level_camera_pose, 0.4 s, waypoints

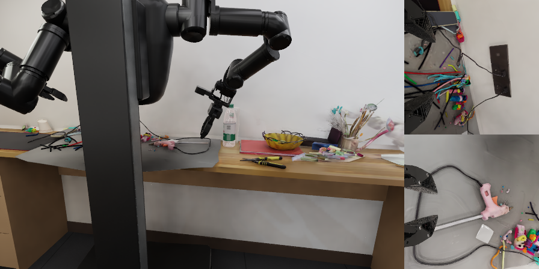R 0 317 1209, -44 89 10, -1 -11 99, 41. L -678 155 1239, 37 57 73, 89 0 -46, 92. Camera 383, 0 25 97, 100 0 0
R500579552456589510499489599041 L331539560537557573589500454092

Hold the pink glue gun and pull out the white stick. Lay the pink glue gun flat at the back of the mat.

R485580565474596496484499599042
